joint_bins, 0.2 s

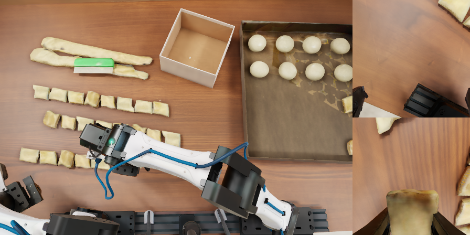R joints 67 127 104 -64 1 -12, 174 156 69, 2 5 -100, 98 -20 1, 36. L joints 77 66 49 -66 8 46, 67 433 128, 17 8 -98, 50 -87 1, 94. Camera 38 27 919, 29 0 -96, -2 -100 -1

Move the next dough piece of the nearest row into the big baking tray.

120 108 99 137 129 129 96 128 128 128 128 128 128 255
